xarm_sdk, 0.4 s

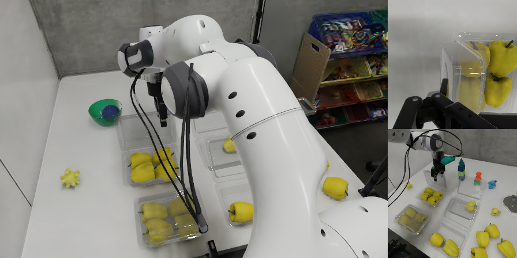R 705 120 185, -22 0 -98, -98 0 22, 87. Camera -112 214 860, 73 -19 -66, -26 -97 0
arm.set_servo_cartesian([704.6, 120.1, 185.3, 167.4, 0.2, -90.1])
arm.set_gripper_position(843)

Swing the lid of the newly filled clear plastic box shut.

arm.set_servo_cartesian([693.5, 122.3, 190.3, 166.8, 0.0, -91.1])
arm.set_gripper_position(850)
